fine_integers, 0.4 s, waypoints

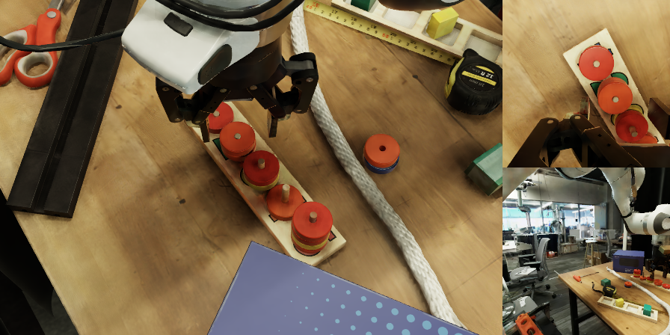R 708 -98 52, 0 0 -100, -81 59 0, 57. Camera 911 149 571, -31 -35 -88, -75 66 0
70847,-9828,5156,14188,-28002,56,5730

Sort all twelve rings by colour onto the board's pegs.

71032,-9882,3574,14211,-27996,92,5717
